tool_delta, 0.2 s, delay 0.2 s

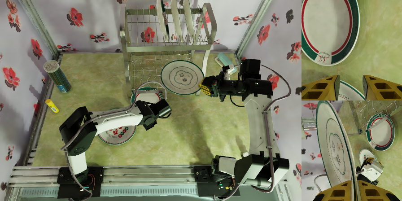R 206 652 456, -76 49 42, 42 87 -25, 5. L -16 870 427, -5 87 49, 49 44 -75, 29. Camera 951, 1 86 51, 100 -1 0

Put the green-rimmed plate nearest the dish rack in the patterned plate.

R500500500500500500495 L525496504537496525501
